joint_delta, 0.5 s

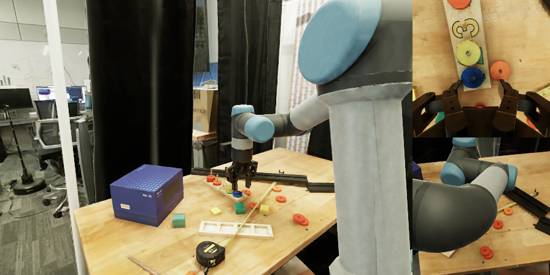R joints -210 -77 107 -120 -90 -16, 533 -153 51, 0 0 -100, -24 -97 0, 51. Camera 52 474 444, 71 -66 -25, -69 -73 -3

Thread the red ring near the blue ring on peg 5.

R338409613480500257501
